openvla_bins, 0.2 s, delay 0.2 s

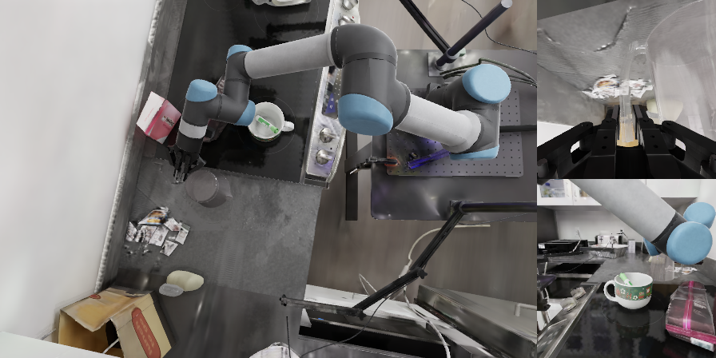R -274 -13 1082, -33 80 51, 91 41 -4, 14. Camera 1186, 0 -9 -100

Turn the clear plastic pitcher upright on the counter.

133 135 127 129 126 118 0
